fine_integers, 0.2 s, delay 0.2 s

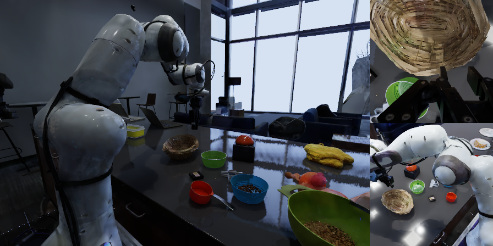R 626 163 140, -24 -10 -97, 92 29 -26, 35. Camera -133 -422 370, 74 64 -21, 65 -76 -2
62616,16269,14024,-17638,-24145,3364,3476

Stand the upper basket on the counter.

64388,20483,13868,-17477,-23978,3180,3436
